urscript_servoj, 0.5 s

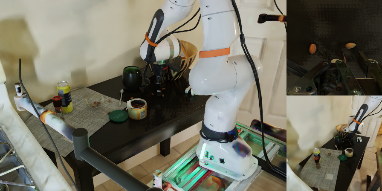R joints -23 23 -1 -135 -1 158 -56, 460 -208 23, -2 -1 -100, -53 85 0, 30. Camera -450 852 845, 59 -61 -52, -72 -69 0
servoj([-0.4045, 0.4023, -0.0121, -2.3513, -0.0151, 2.7500, -0.9739])
rq_move(168)

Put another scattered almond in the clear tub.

servoj([-0.4294, 0.4465, 0.0073, -2.3144, 0.0154, 2.7708, -1.0176])
